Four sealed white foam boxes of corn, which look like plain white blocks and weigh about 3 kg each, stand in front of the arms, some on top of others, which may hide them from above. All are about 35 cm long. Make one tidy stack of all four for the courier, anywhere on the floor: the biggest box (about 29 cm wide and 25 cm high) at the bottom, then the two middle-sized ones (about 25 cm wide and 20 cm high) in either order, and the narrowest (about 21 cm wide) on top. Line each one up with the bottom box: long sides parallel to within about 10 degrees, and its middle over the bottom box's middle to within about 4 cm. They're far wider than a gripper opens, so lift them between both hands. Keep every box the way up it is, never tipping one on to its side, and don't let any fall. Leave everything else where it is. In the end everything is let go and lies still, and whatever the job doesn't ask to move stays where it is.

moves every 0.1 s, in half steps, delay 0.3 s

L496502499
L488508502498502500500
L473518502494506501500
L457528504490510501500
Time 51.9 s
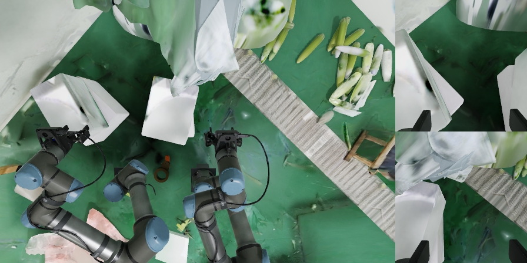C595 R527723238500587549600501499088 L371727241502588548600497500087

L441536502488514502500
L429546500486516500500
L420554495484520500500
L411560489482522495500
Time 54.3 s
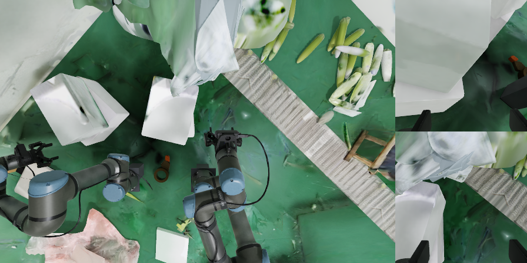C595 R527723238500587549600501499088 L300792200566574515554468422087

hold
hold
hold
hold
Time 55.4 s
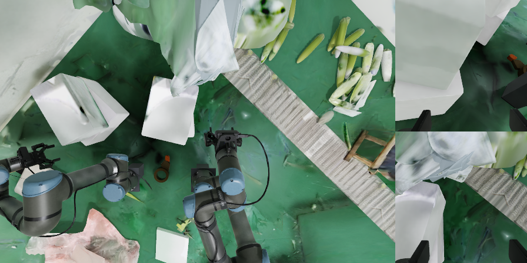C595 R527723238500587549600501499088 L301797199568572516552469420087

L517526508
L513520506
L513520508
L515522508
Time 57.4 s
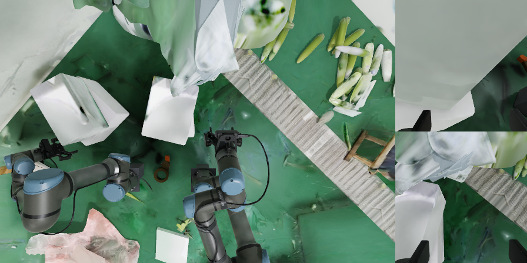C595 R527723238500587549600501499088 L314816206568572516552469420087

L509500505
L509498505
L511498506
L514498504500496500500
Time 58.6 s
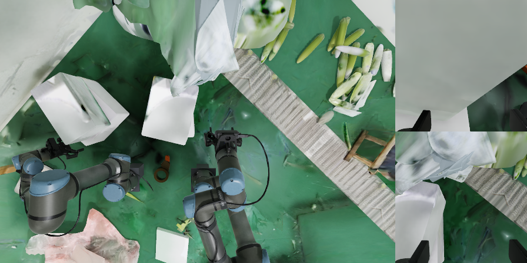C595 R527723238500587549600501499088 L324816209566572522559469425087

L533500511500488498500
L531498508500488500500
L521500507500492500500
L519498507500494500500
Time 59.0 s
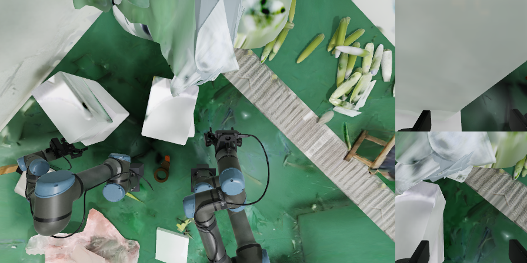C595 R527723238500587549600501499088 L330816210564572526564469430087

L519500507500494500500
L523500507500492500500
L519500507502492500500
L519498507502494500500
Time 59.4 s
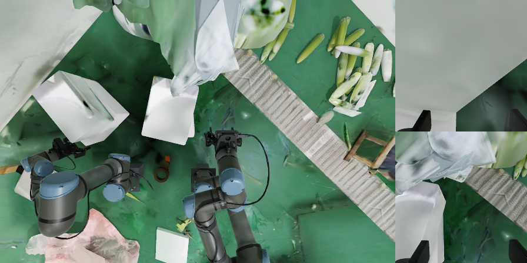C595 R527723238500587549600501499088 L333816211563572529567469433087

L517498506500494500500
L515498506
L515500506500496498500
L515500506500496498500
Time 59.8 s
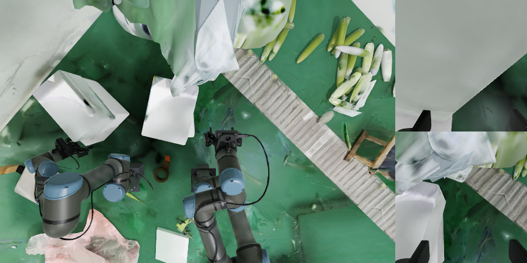C595 R527723238500587549600501499088 L336816212561572532570469435087

L513500506
L511500506500496500500
L511500506
L511500506500496500500
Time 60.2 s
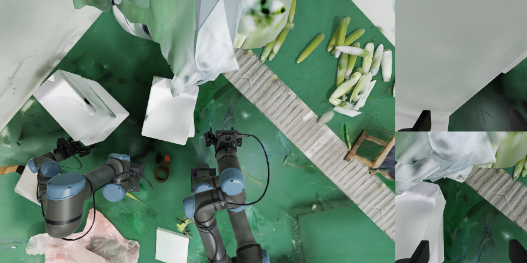C595 R527723238500587549600501499088 L338816213561572534571469437087

L508498503
L508498503
L508500503500498500500
L510500503
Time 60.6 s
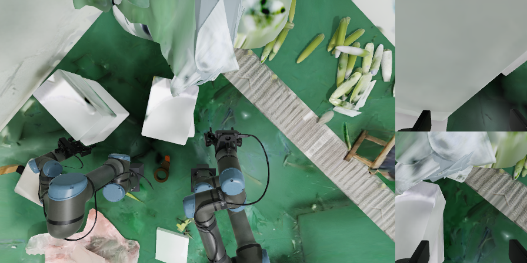C595 R527723238500587549600501499088 L340816214560572535573469439087

L509500505500496500500
L508498503
L508500503
L508500503
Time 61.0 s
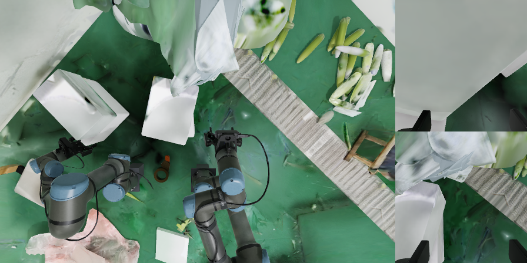C595 R527723238500587549600501499088 L341816214560572535573469440087

L508500503502498500500
L507500505
L508500503
L505500505500498500500
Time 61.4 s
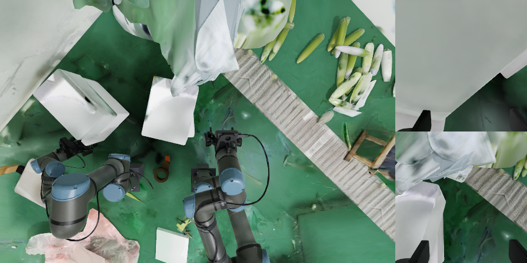C595 R527723238500587549600501499088 L342816215559572536574469440087

L508498503
L506498503
L506500503
L504500503
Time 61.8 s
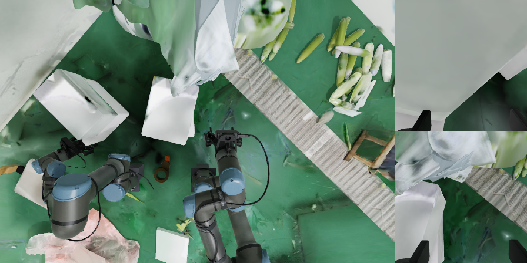C595 R527723238500587549600501499088 L343816215559572537575469441087

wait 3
L508500503500498498500
L511500506500496498500
L519500509500494500500
L521500509500492500500
L527498512500492500500
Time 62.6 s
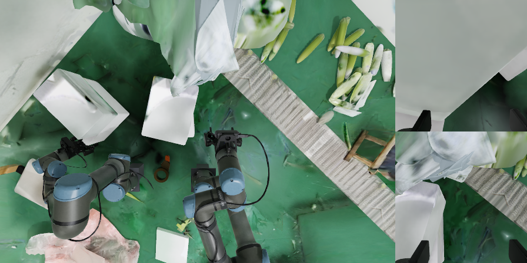C595 R527723238500587549600501499088 L344817216559572538575469442087

L528498514500490500500
L530498516500490500500
L530500516500490500500
L530500516500492498500
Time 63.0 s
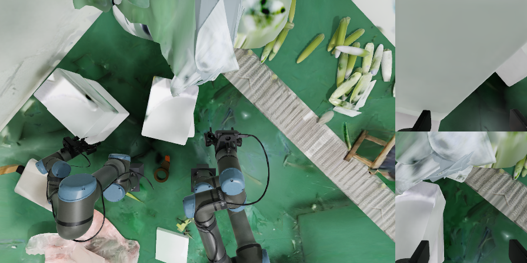C595 R527723238500587549600501499088 L348816217556572541578469446087

L530500516500490500500
L530500516500490500500
L530500516500490500500
L526500516500492500500
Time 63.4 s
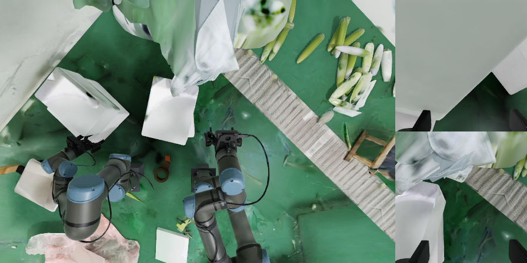C595 R527723238500587549600501499088 L353816220554572544581469451087

L524500514500492500500
L517500510
L515500508
L502496498
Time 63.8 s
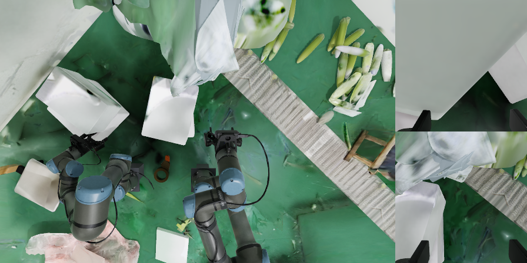C595 R527723238500587549600501499088 L357816223551572547584469456087

L494490487
L485482480
L484478482
L486476484
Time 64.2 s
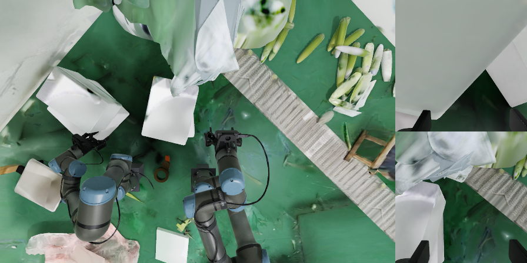C595 R527723238500587549600501499088 L358816223551572547585469457087

L490480486
L492476489
L495472491
L493468491
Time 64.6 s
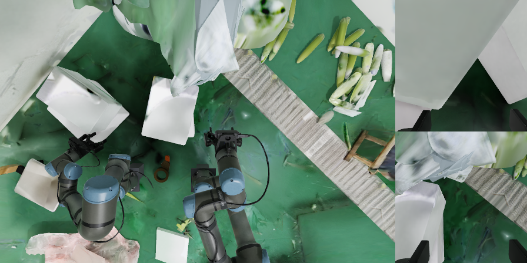C595 R527723238500587549600501499088 L356812219551572547585469457087

L495470491
L493468493
L495468493
L495478495
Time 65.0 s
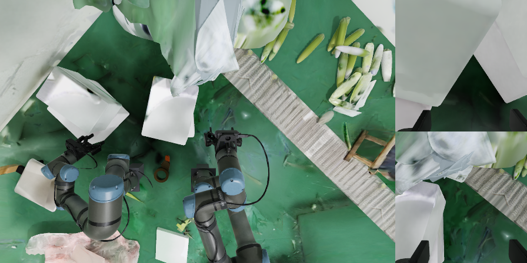C595 R527723238500587549600501499088 L354807218551572547585469457087

L497480495
L498476498
L499466496
L499466496
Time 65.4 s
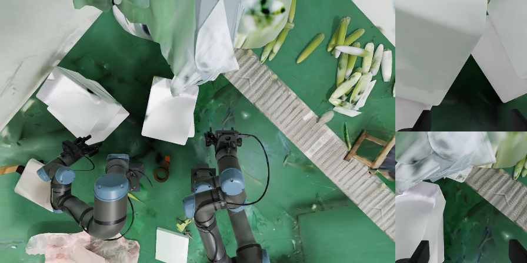C595 R527723238500587549600501499088 L354802217551572547585469457087

L497466495
L496468497
L496468497
L498478498
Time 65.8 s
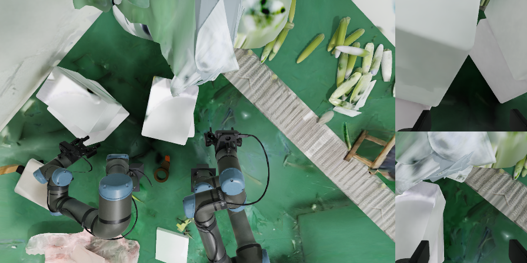C595 R527723238500587549600501499088 L353797216551572547585469457087

L498476498
L500474498
L498466500
L500468500
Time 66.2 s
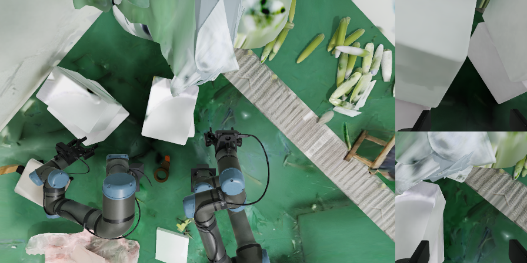C595 R527723238500587549600501499088 L353792216551572547585469457087

L500466500
L500466500
L500466500
L500476500
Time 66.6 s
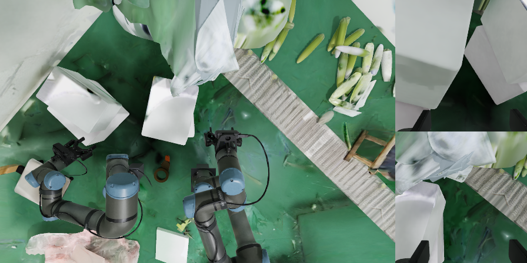C595 R527723238500587549600501499088 L353786216551572547585469457087

L502476500
L500472500
L502466500
L502466502
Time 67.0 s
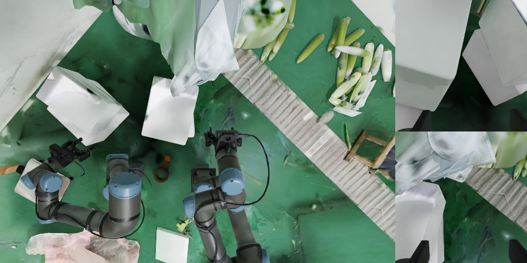C595 R527723238500587549600501499088 L353781216551572547585469457087

L502468502
L502466502
L502480502
L502478502
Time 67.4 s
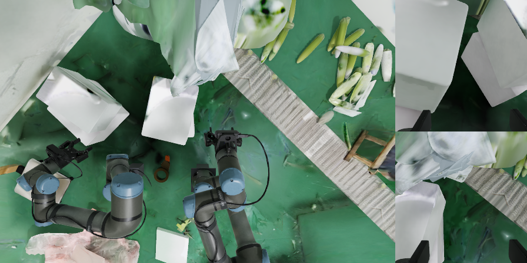C595 R527723238500587549600501499088 L353775216551572547585469457087

L502476502
L502466502
L502480502
L502490502
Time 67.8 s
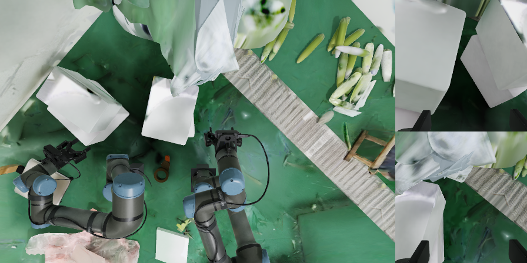C595 R527723238500587549600501499088 L353770216551572547585469457087

hold
hold
hold
L494496501
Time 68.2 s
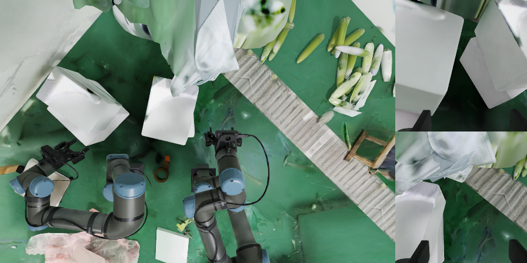C595 R527723238500587549600501499088 L353767216551572547585469457087

L475490505499510506500
L444480510498522512500
L412476522497536520500
L384476536496542526500
L362482559496550530500
L346492585497556532500
L342508615497558532500
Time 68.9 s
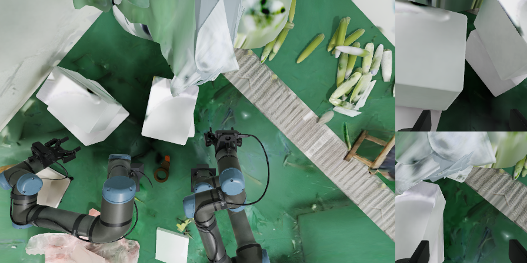C595 R527723238500587549600501499088 L339763220550578537578477442087

L347526640499558534500
L362542660499556534500
L381552669500554530500
L408558665500548526500
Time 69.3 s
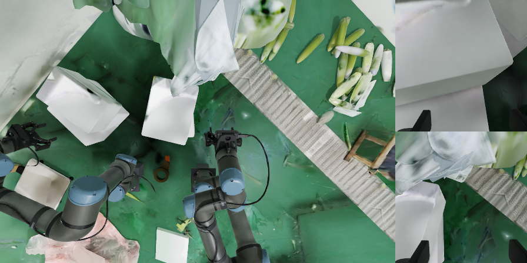C595 R527723238500587549600501499088 L310764239543589518556490418087

L433558646501540522500
L457550617501530518500
L475532575500518512500
L489516533499508504500
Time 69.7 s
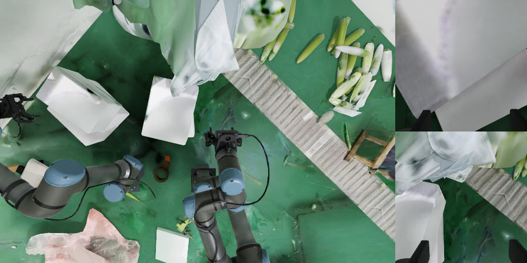C595 R527723238500587549600501499088 L292773269530595507528499404087

L497504508
hold
hold
hold
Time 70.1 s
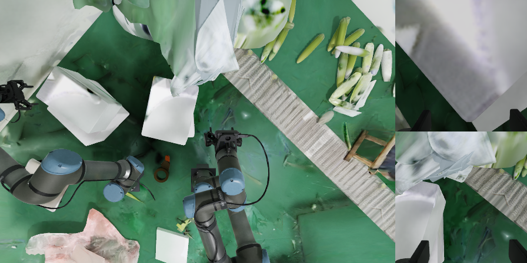C595 R527723238500587549600501499088 L289777278526597505521500402087

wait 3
R491500509500496500500
R461500533496482497500
R416504567493462495500
R365510600491444491500
R319522620489428490500
R274538627490416488500
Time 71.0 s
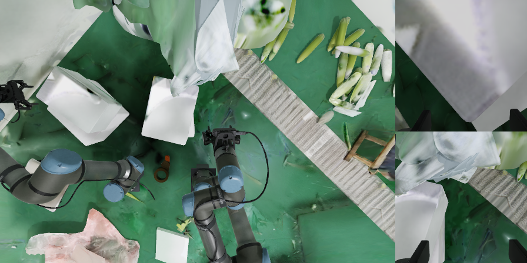C595 R521723243496588547600500509088 L289777278526596505521500402087

R236558622489406490500
R202580605491400491500
R306558559493434495500
R294574539495434495500
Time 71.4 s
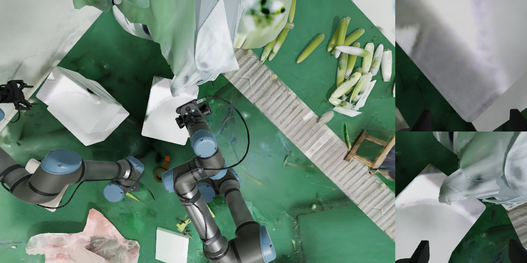C595 R482729265481592535582495556088 L289777278526596505521500402087

R262594525495426495500
R289584521497436495500
R304590498496438497500
R293606481496434499500
